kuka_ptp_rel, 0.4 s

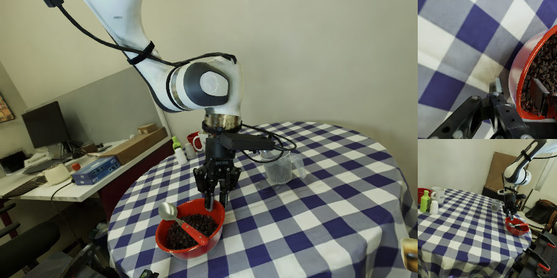R joints -20 32 2 -123 -1 127 -87, 409 -132 49, -44 15 -89, -83 31 46, 38. Camera 88 -415 343, 77 57 -29, 50 -82 -30

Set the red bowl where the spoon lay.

PTP_REL {A1 0.00, A2 -2.35, A3 0.14, A4 2.36, A5 -0.02, A6 -4.62, A7 -0.07}
GRIP(40.2)
